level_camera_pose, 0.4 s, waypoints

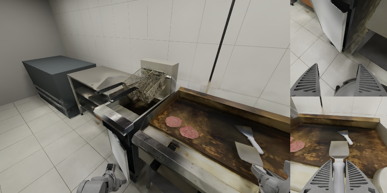R 485 518 267, 37 59 72, 89 0 -45, 38. L -191 861 381, 1 88 47, 100 0 -2, 119. Base. Camera 637, 0 50 86, 100 0 0
R621629317537559572589500455038 L452715345501588547600500498119 B500500500

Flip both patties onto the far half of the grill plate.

R623629315542560568585500447000
